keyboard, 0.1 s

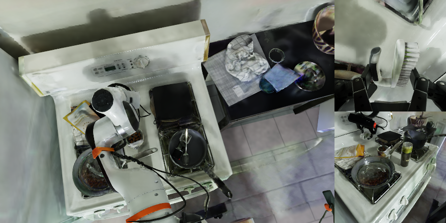R -181 954 326, 5 94 35, -68 -23 70, 65. Camera 1062, 0 96 27, 100 0 0

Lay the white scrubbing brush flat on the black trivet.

> d7 s1 x41
